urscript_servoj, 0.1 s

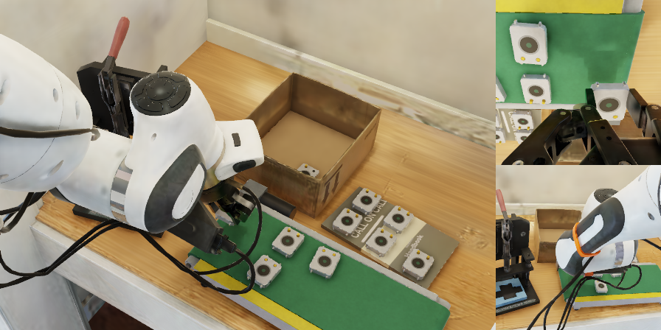R joints -5 19 5 -129 -11 167 8, 618 15 123, 31 0 -95, -6 100 -2, 37. Camera 149 -369 899, 54 40 -74, 59 -81 0
servoj([-0.0886, 0.3376, 0.0924, -2.2565, -0.1987, 2.9081, 0.1336])
rq_move(147)

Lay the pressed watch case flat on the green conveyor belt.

servoj([-0.1175, 0.4840, 0.1020, -2.1208, -0.1817, 2.9170, 0.0992])
rq_move(196)
